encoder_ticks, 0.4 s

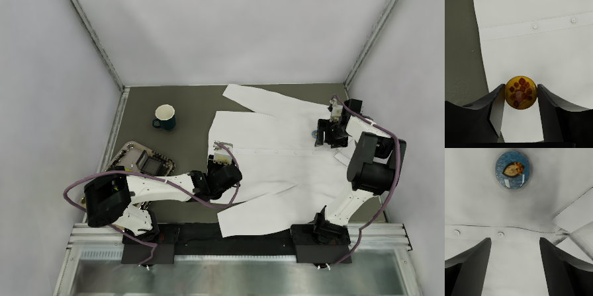R joints -16 101 65 -31 -10 -10, 360 -384 56, 41 7 -91, -6 -99 -10, 65. L joints -69 83 43 -10 -46 -39, 223 42 107, 83 -15 -53, -19 -98 -2, 42. Camera -176 13 949, 50 3 -86, 1 -100 -3
1863,3203,2783,1700,1933,1939,65,1267,2995,2537,1932,1521,1604,42

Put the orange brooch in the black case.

1839,3161,2689,1972,1791,1811,74,1326,2886,2458,1788,1436,1453,0
